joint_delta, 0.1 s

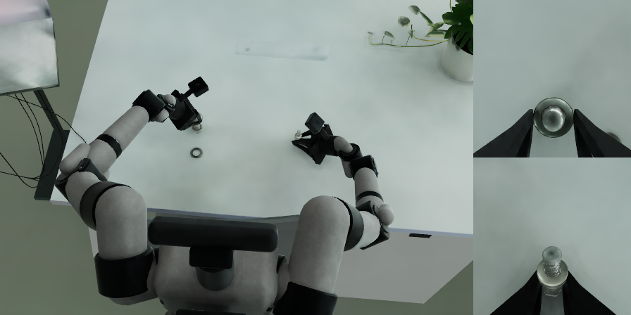R joints -23 26 -20 -51 13 -16 -58, 555 -174 12, 39 79 -46, 90 -44 0, 17. L joints -39 30 -41 -75 20 36 -36, 581 125 69, 34 -46 -82, -80 -59 -1, 36. Camera -279 -49 1297, 51 3 -86, 6 -100 0

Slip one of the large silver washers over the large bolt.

R500500500500500500500483 L501501497498501506503495
